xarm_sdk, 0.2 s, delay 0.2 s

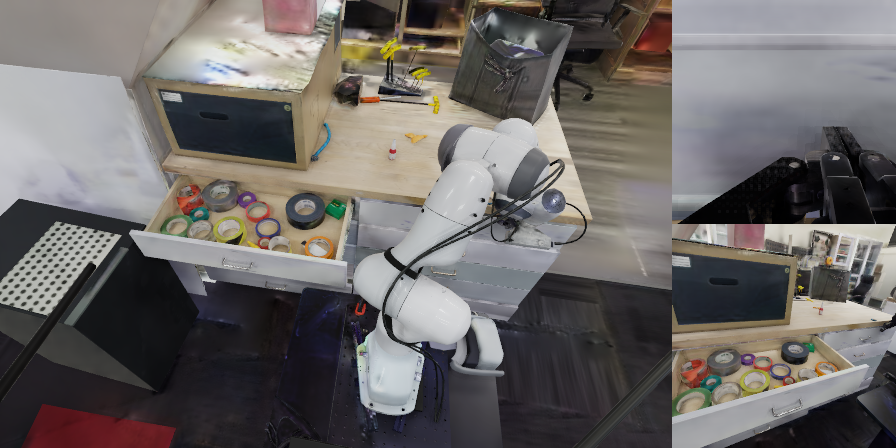R 528 -394 -69, 47 -2 -88, 4 100 0, 0. Camera -397 102 973, 63 9 -77, 14 -99 0
arm.set_servo_cartesian([527.6, -394.0, -68.6, -179.9, 27.8, 177.9])
arm.set_gripper_position(0)

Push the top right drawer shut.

arm.set_servo_cartesian([500.2, -391.9, -61.2, -180.2, 27.9, 177.9])
arm.set_gripper_position(1)
